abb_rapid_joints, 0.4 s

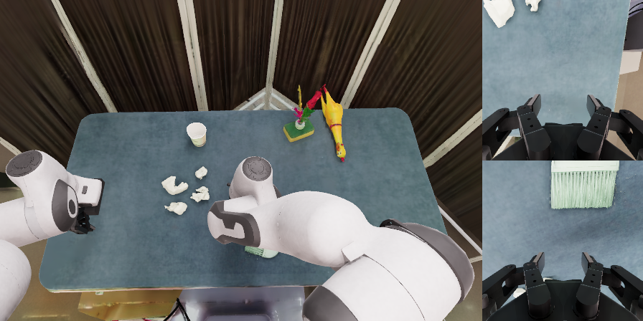R joints 25 4 6 -149 17 160 81, 402 -7 108, 6 16 -99, -94 35 0, 54. L joints 6 -19 20 -155 9 136 62, 354 412 194, 0 0 -100, -100 -2 0, 66. Camera 58 -17 1074, 47 -1 -88, -1 -100 0
T_ROB_R: MoveAbsJ [24.5,4.2,6.2,-149.0,16.9,159.8,80.6], vmax, fine, tool0;
T_ROB_R: g_MoveTo 54.1;
T_ROB_L: MoveAbsJ [5.8,-19.2,19.7,-154.8,9.1,136.2,62.0], vmax, fine, tool0;
T_ROB_L: g_MoveTo 65.8;

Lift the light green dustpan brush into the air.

T_ROB_R: MoveAbsJ [22.0,-3.4,5.5,-159.1,31.7,162.7,62.9], vmax, fine, tool0;
T_ROB_R: g_MoveTo 54.2;
